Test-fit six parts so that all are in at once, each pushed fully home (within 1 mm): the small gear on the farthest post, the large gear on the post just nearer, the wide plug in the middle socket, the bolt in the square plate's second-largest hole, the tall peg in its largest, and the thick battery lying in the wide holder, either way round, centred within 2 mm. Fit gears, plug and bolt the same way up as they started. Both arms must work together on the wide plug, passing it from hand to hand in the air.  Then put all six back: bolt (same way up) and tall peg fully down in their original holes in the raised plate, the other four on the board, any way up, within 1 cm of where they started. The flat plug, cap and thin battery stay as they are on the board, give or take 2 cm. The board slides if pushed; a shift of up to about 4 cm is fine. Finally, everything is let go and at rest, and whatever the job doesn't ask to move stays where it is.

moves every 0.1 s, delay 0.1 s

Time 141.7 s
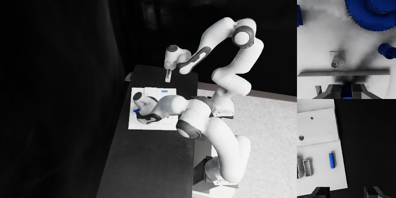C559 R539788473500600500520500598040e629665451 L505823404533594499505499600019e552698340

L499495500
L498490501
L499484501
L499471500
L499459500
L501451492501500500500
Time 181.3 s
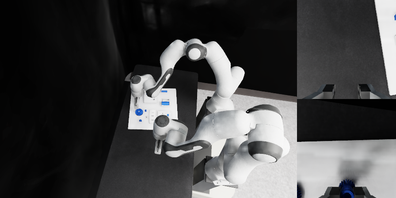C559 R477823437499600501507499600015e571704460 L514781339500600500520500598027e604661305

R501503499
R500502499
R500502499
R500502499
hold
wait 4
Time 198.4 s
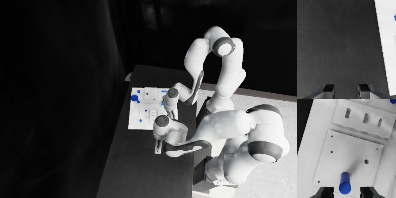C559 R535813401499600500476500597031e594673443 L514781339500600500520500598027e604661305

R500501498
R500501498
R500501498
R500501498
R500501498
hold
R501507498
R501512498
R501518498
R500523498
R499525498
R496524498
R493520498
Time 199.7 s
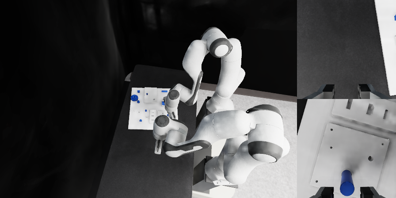C559 R538817401500600501477499597031e591675443 L514781339500600500520500598027e604661305

R491516498
R491512498
R491510499
R492508499
R492507499
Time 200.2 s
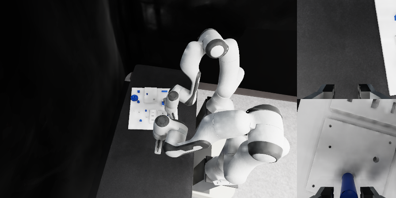C559 R538820401500600500477500597031e587678444 L514781339500600500520500598027e604661305

R492507499
R492506499
R493506499
R496505499
R498503499
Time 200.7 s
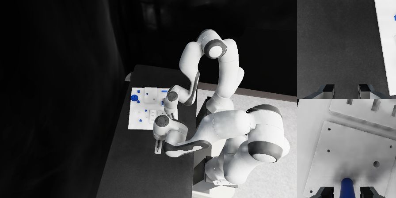C559 R536822401500600500477500597031e586679445 L514781339500600500520500598027e604661305

hold
hold
R500498501
R500498501501500501470
R500498501501500501470
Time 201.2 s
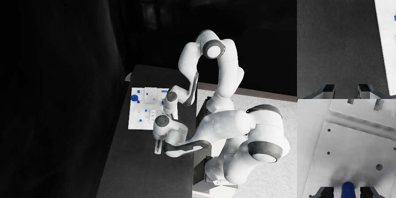C559 R536823401500600499477501597023e585681445 L514781339500600500520500598027e604661305

R501498501501500501485
R501498501501500500485
R501498501501500500486
R501500501
R501502501
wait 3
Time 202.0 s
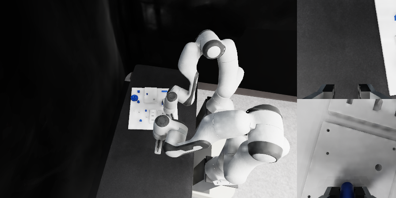C559 R536823401500600499477501597015e585680445 L514781339500600500520500598027e604661305

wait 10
R501498500
R501495500
R501488500
R501482500
R499471504
R497461508500502500490
R488461523500505499490
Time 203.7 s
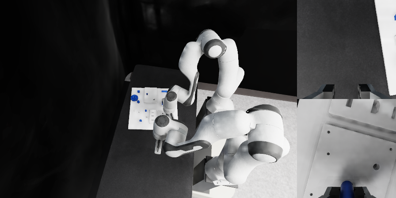C559 R535820400500600499478501597015e587679446 L514781339500600500520500598027e604661305

R484467540502508498490
R478480560503512495490
R471490570502515493490
R465495570500516492490
R463499566498516492490
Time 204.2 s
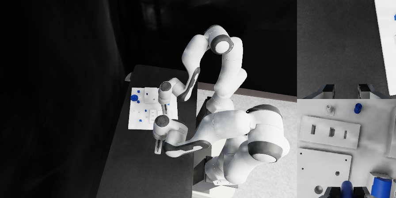C559 R525810417501600502491498600015e595675448 L514781339500600500520500598027e604661305

R466503554496515492490
R470508544494513492490
R477512532493510492490
R481515524493508493490
R487519516493506494490
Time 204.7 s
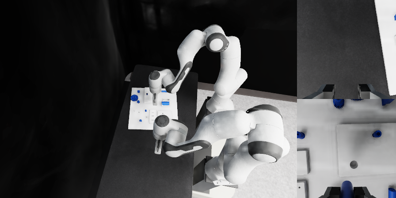C559 R513809438507600504509495599015e593679456 L514781339500600500520500598027e604661305

R490522511494504495490
R494521505495502496490
R497520500496501496490
R498514498496500497490
R499509498497499498490
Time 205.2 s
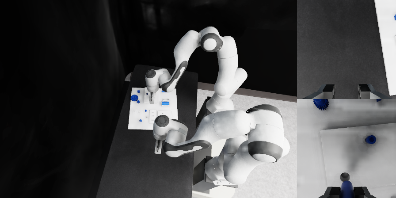C559 R510815442510599500515498599015e589684461 L514781339500600500520500598027e604661305

R499505500
R499503501
R499503501
R499503501
R499503501
R500503501
R500502501
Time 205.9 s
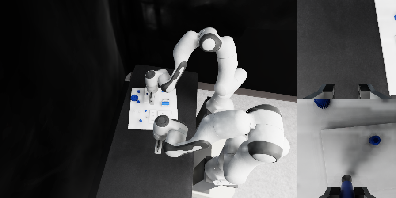C559 R510817442511599499514499599015e588686461 L514781339500600500520500598027e604661305

hold
hold
hold
R501498499
R501498499
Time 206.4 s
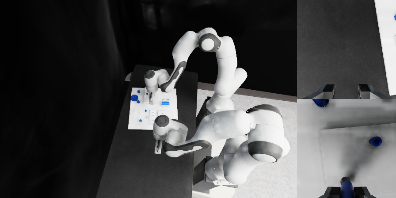C559 R509818442511599498513500599015e587687462 L514781339500600500520500598027e604661305

R501498498
R501498498
R501501498500501501490
R500503498500500503490
R501505498
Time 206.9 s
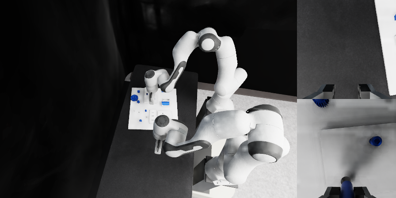C559 R509818442512599498514500599015e587687462 L514781339500600500520500598027e604661305

R502507498
R503509498
R503510499
R503510499
R502510500
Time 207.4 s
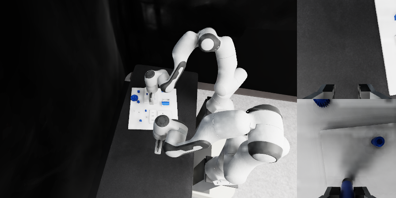C559 R509818442511599497514502599015e587687463 L514781339500600500520500598027e604661305

R502508500
R501507500
R500506500502500502490
R499505500502500502490
R499505500502500502490
R498505500502500502490
R497505500502500502490
R497505500502500502490
R496506501502500502490
R495506501502500502490
R495506501502500502490
R495506501502499502490
R497506501503499502490
R498506501503499502490
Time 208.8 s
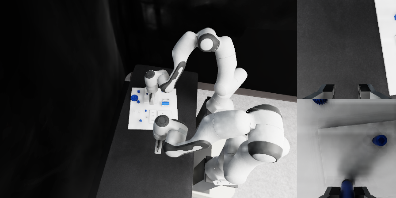C559 R509820442511599496515503599015e587688463 L514781339500600500520500598027e604661305

R499507500503499505490
R500507500503500507490
R502508500503500508490
R503508499503500509490
R503506500503500510490
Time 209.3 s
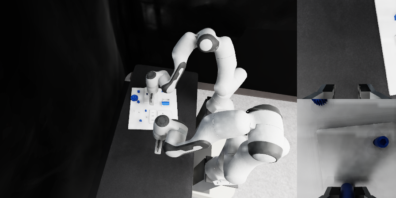C559 R509821442507600497514502599015e586688463 L514781339500600500520500598027e604661305

R503507500503500510490
R503506500503501508490
R502505500503501505490
R502503500502500503490
R502502500502500503490
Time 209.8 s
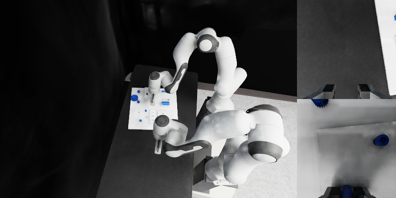C559 R509823442500600498514502599015e586688463 L514781339500600500520500598027e604661305

R502501500502500503490
R502501500502500503490
R502501500
R502501500
R502501500
